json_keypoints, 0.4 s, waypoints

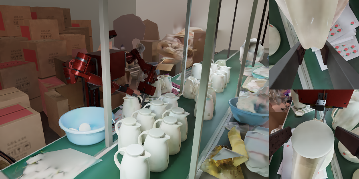R 296 -53 223, 7 83 -56, 100 -9 -1, 90. L 325 45 119, -14 -41 -90, -95 32 0, 24. Camera 1133 -1244 794, -53 78 -34, 83 56 0
{"right": {"points": [287.1, -152.0, 289.5, 241.0, -47.6, 223.1, 350.4, -57.7, 222.4]}, "left": {"points": [341.9, 94.2, 227.3, 304.4, 52.3, 119.1, 345.7, 38.3, 118.9]}}

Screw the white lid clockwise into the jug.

{"right": {"points": [292.7, -128.3, 333.4, 241.9, -49.8, 240.5, 350.6, -55.1, 240.4]}, "left": {"points": [342.1, 94.0, 227.3, 315.5, 48.3, 119.1, 334.4, 41.9, 119.1]}}
